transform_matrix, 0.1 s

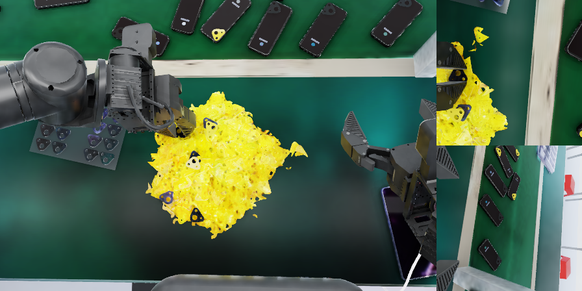R 372 -225 139, 80 14 -58, 18 -98 0, 108. L 363 116 19, -8 -14 -99, 8 -99 13, 18. Camera 153 3 870, 20 5 -98, 1 -100 -4
right matrix: 0.574 0.178 0.799 0.372 0.106 -0.984 0.144 -0.225 0.812 0.002 -0.584 0.139; gripper: 0.108
left matrix: 0.993 0.081 -0.082 0.363 0.070 -0.988 -0.137 0.116 -0.092 0.130 -0.987 0.019; gripper: 0.018

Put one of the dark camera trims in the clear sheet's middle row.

left matrix: 0.993 0.074 -0.093 0.360 0.062 -0.990 -0.125 0.130 -0.101 0.118 -0.988 0.031; gripper: 0.012
